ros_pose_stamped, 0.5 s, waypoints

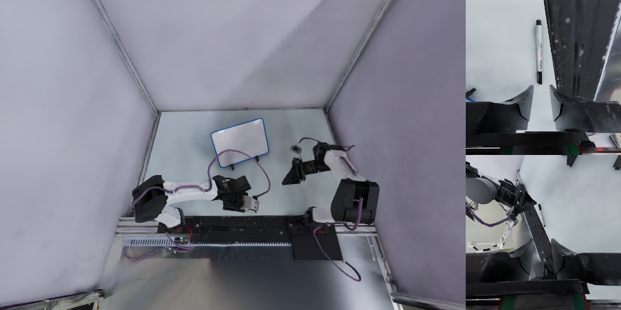R 169 -186 161, 0 90 -43, 58 -35 -73, 36. L 87 51 56, -6 -31 -95, -98 20 0, 35. Camera -159 26 948, 51 2 -86, 0 -100 -3
right_pose: {position: {x: 0.1692, y: -0.1861, z: 0.1609}, orientation: {x: -0.806, y: -0.259, z: -0.162, w: 0.506}}
right_gripper: {position: 0.0364}
left_pose: {position: {x: 0.0871, y: 0.0506, z: 0.0562}, orientation: {x: 0.624, y: -0.765, z: 0.101, w: 0.123}}
left_gripper: {position: 0.0346}

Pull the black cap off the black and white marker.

right_pose: {position: {x: 0.1692, y: -0.1814, z: 0.1735}, orientation: {x: -0.794, y: -0.257, z: -0.170, w: 0.524}}
right_gripper: {position: 0.0361}
left_pose: {position: {x: 0.0851, y: 0.0469, z: 0.0634}, orientation: {x: 0.619, y: -0.767, z: 0.106, w: 0.131}}
left_gripper: {position: 0.0336}
